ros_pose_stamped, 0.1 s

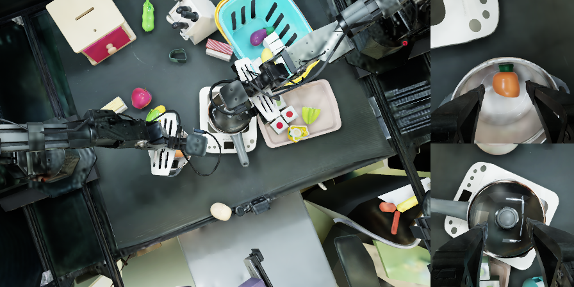R -57 -26 108, -8 55 -83, 99 13 -1, 45. L -98 154 34, -20 -19 -96, -89 44 10, 51. Camera -175 61 859, 7 -1 -100, -36 -93 -1
right_pose: {position: {x: -0.0571, y: -0.0260, z: 0.1077}, orientation: {x: -0.632, y: -0.718, z: -0.189, w: 0.222}}
right_gripper: {position: 0.0451}
left_pose: {position: {x: -0.0982, y: 0.1538, z: 0.0340}, orientation: {x: 0.526, y: -0.838, z: 0.029, w: 0.139}}
left_gripper: {position: 0.0510}

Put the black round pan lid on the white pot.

right_pose: {position: {x: -0.0572, y: -0.0198, z: 0.0971}, orientation: {x: -0.635, y: -0.715, z: -0.189, w: 0.221}}
right_gripper: {position: 0.0443}
left_pose: {position: {x: -0.1023, y: 0.1493, z: 0.0242}, orientation: {x: 0.524, y: -0.840, z: 0.029, w: 0.139}}
left_gripper: {position: 0.0500}
